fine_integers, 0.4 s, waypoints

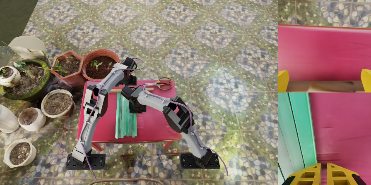R 293 27 12, 3 2 -100, -1 -100 -2, 3. L 483 101 34, 22 0 -98, 4 -100 1, 85. Camera -92 9 995, 47 1 -88, -1 -100 -1
29285,2697,1233,-31242,148,-436,268,48261,10062,3433,31144,711,3411,8544

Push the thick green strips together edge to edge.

29096,401,3907,-31114,19,-386,244,48920,10547,6036,30978,725,3824,8546
